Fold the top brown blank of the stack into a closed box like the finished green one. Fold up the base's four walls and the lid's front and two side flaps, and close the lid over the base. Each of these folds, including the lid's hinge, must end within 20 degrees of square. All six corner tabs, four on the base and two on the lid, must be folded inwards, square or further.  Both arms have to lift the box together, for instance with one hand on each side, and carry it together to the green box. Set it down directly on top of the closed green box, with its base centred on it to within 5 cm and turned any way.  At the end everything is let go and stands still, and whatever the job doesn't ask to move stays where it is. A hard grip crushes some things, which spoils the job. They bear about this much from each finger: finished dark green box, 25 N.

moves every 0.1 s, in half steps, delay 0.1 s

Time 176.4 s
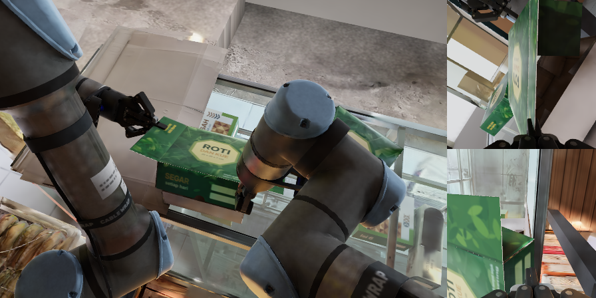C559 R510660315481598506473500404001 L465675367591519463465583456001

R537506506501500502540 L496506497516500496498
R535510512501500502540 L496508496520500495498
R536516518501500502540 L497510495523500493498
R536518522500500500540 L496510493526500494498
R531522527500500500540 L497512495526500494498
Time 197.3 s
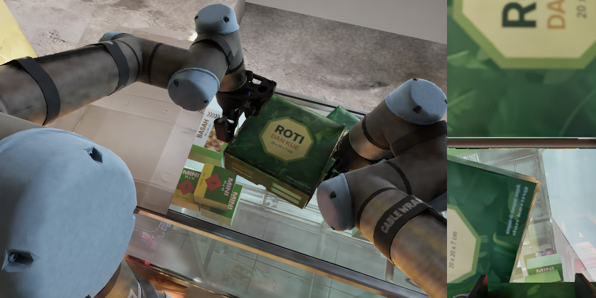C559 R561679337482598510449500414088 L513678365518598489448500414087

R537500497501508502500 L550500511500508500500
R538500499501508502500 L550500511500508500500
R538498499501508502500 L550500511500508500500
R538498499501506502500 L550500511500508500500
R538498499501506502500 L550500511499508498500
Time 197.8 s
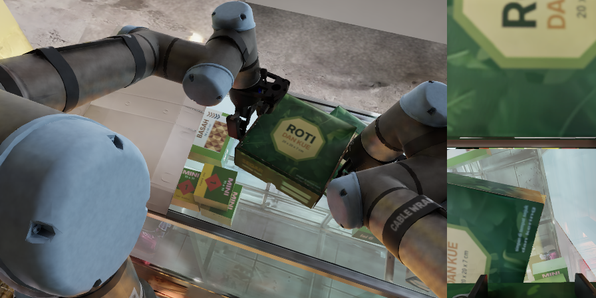C559 R566679337483598511445500417088 L521678367517598489445500417087

R537498497500506500500 L547498510499508498500
R537498497500506500500 L547498510499508498500
R537498497500508500500 L549498509499508498500
R537500497500508500500 L550500511500508500500
R537500497500508500500 L550500511500508500500
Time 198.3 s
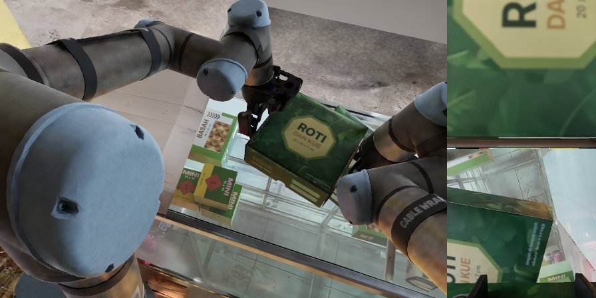C559 R572679337483598512442500419088 L527678369517598488442500419087

R538500499500508500500 L550500511500508500500
R538500499501508502500 L550500511500508500500
R537500497501508502500 L549500509500508500500
R537500497501508502500 L549498509500508500500
R535500498501506502500 L549500509500508500500
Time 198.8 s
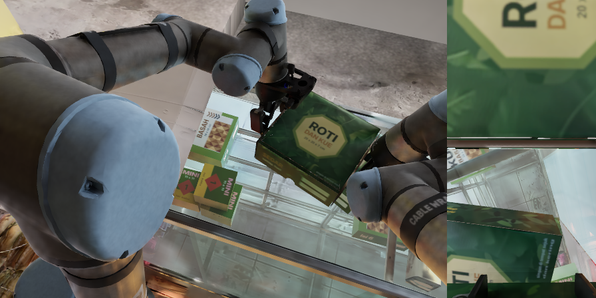C559 R578679336484598513438500421088 L535679371517598487438500421087

R538500499500506500500 L549500509500508500500
R538500499500506500500 L550500511499508498500
R538500499500508500500 L550500511499508498500
R538500499500508500500 L550498511499508498500
R536500500500508500500 L550498511500508500500
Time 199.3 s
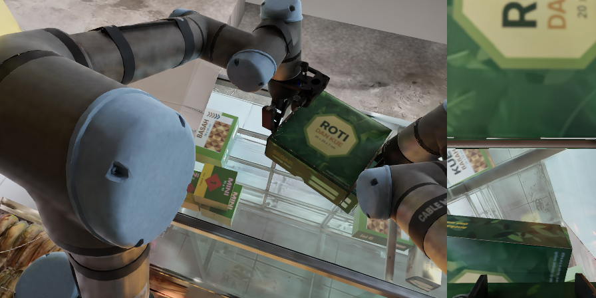C559 R584679336484598513435500424088 L542679372516598486435500424087

R536500500500508500500 L549498509500508500500
R536500500500508500500 L549500509500508500500
R536500500500506500500 L549500509500508500500
R533500499500506500500 L547500508500508500500
R531500500500506500500 L545500509500508500500
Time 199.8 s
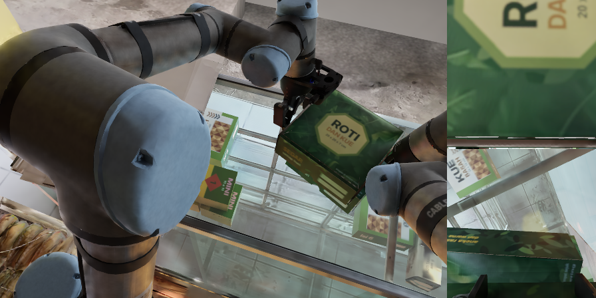C559 R589680336485598514432500427088 L549679374516598486432500426087

R529500499 L542498508500508500500
R527500500501506502500 L538498508499508498500
R524500499 L534498505499506498500
R522500500 L531498504
R518500500 L524500504
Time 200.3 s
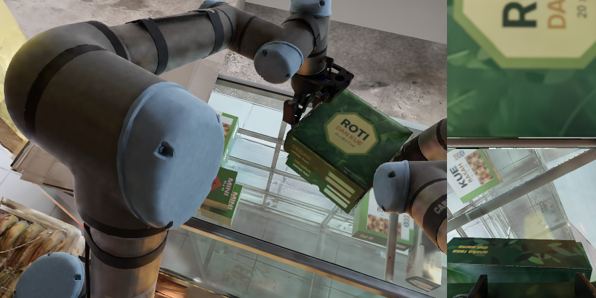C559 R594680336485598514430500429088 L555679375515598485430500429087

R516502501500502500500 L521502503500504500500
R513504500 L519504502
R512506501 L517506503
R512508501 L514508502
R510508502 L514508502
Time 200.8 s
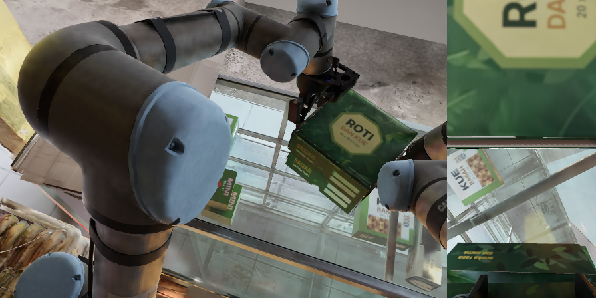C559 R596680336485598514429500429088 L558680375515598485429500430087

R510508502 L513508503
R508508503500502500500 L513508503
R507506501 L512506501
R507506501 L512506501
R507506501 L510504502
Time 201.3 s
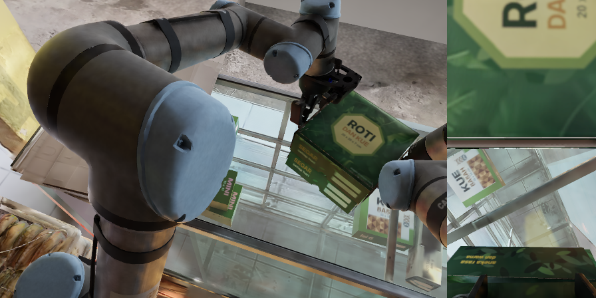C559 R598682336486598514429500430088 L559681376515598485428500430087

R507506501 L509504500
R504506500 L509504500
R504504500 L509504500
R503504501 L506504499
R502504499 L506504499
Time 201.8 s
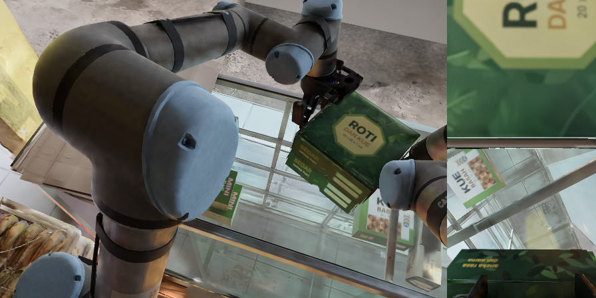C559 R599682336486598514428500430088 L560682376515598485428500430087

R500506500 L504504500
R500506500 L504504498
R500506500 L502504499
R500506500 L502504499
R500506500 L502504499
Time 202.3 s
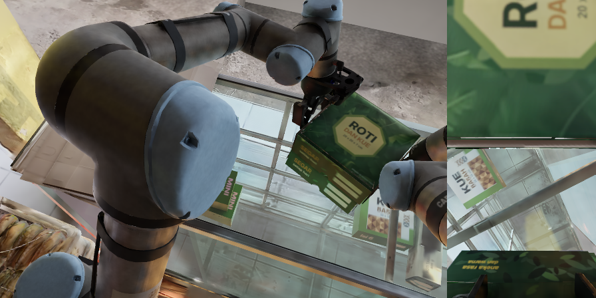C559 R599683336486598514428500430088 L561683376515598485428500430087

R499506498 L502506499
R499504498 L502504499
L501504497
hold
hold
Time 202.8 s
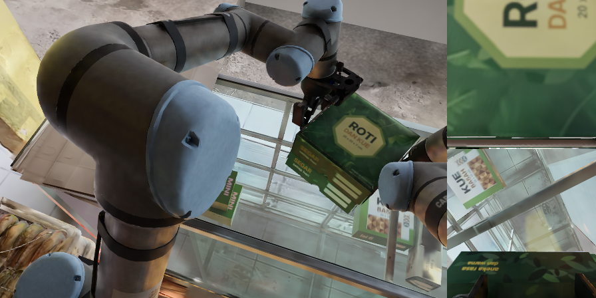C559 R599684336486598515428500430088 L561683376515598485428500430087

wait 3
R503502496 L499500503
R505502493 L496500504
R508502489 L493500508
R512500487 L490500512
R513456485 L486454516
R513408485 L484410517
R510366488 L479364524
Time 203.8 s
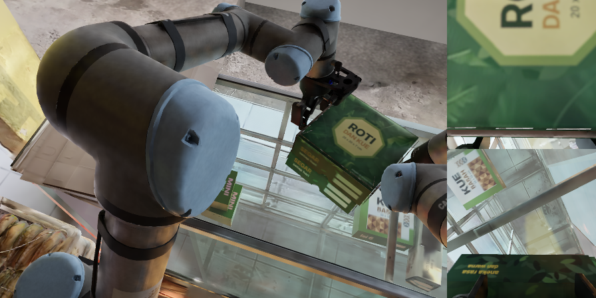C559 R600683335486598514428500430088 L560683377515598485428500430087

R507338492 L472332530
R504368494 L477362525
R502362495 L471356528
R502356495 L469350531
R500384496 L475380526
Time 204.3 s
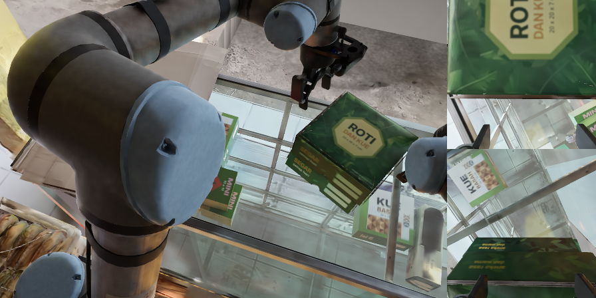C559 R601663334486598514428500430088 L557663380515598484428500430087

R501416497 L480410519
R501450497 L487446511
R501474497 L492470506
R501486497 L494482505
R501492497 L496488504
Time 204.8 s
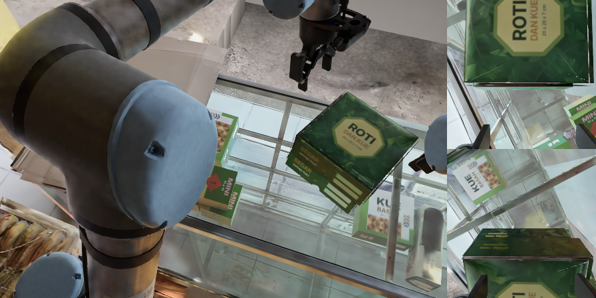C559 R601651334486598514428500430088 L555651383515598484428500430087

R501496497 L497492504
L498494501
hold
hold
hold
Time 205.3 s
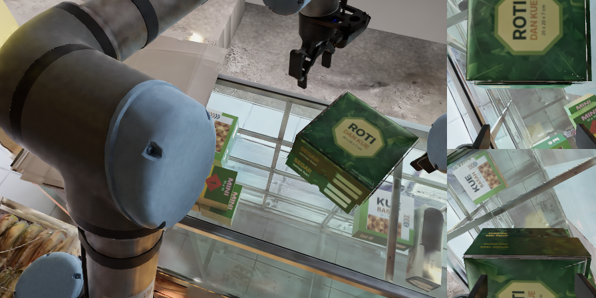C559 R601650334486598515428500430088 L554650383515598485428500430087

hold
hold
hold
hold
hold
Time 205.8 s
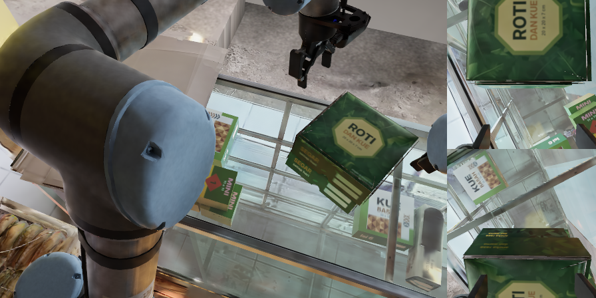C559 R601650334486598515428500430088 L554649383515598485428500430087

hold
hold
hold
hold
hold
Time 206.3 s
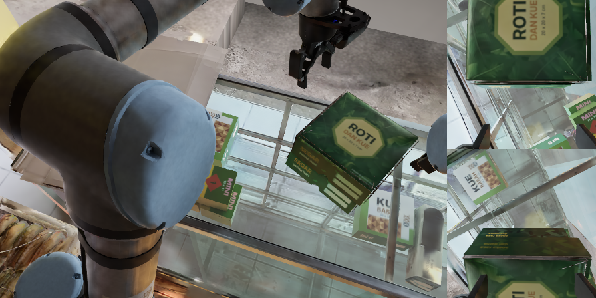C559 R601650334486598515428500430088 L554650383515598485428500430087

hold
hold
hold
hold
hold
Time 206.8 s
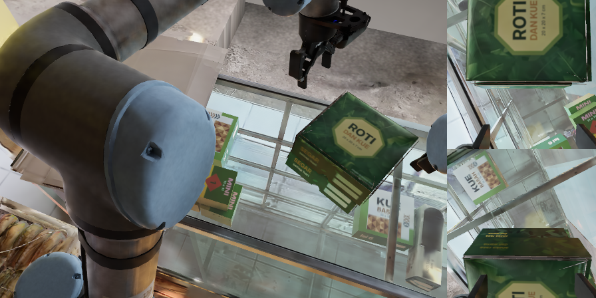C559 R601650334486598515428500430088 L554650383515598485428500430087

done
